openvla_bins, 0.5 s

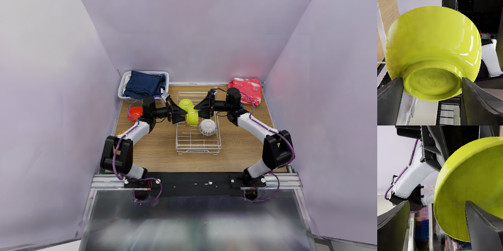R 39 -78 797, -99 -6 11, 6 51 86, 56. L -23 -57 839, 96 -16 21, 11 -50 -86, 58. Camera 952, 1 -49 -87

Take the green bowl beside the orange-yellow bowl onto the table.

128 128 129 128 128 128 167 128 128 129 127 128 128 50
